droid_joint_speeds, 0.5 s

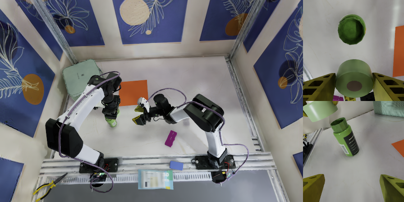R joints 45 115 50 44 -42 5, 257 112 71, 1 96 -28, 94 -10 -33, 71. L joints -22 87 77 -80 0 -104, 241 207 149, -1 -1 -100, 99 -13 -1, 45. Camera -161 -7 925, 51 2 -86, -2 -100 -4

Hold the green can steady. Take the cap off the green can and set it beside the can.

[0.16, -0.54, -0.24, -0.62, 0.55, 0.43, 0.24, -0.16, 0.06, -0.03, 0.09, -0.01, 0.36, 1.00]
